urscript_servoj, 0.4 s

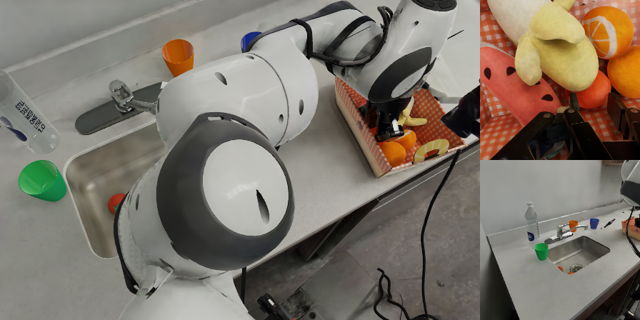R joints 9 65 -74 -110 64 115 -151, 334 -500 60, -10 -4 -99, -86 50 6, 36. Camera 197 -2 769, 34 -28 -90, -63 -78 0
servoj([0.1540, 1.1360, -1.2889, -1.9168, 1.1212, 2.0031, -2.6397])
rq_move(150)

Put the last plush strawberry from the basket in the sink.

servoj([0.1463, 1.1452, -1.2849, -1.9066, 1.1266, 1.9983, -2.5934])
rq_move(97)
